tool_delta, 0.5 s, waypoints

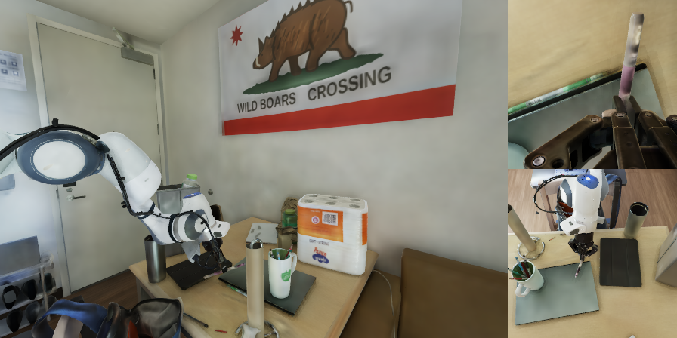R -132 497 789, 28 95 16, -48 -1 88, 8. Camera 568, 0 11 99, 100 2 0

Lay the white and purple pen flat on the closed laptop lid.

R417519535500501498492
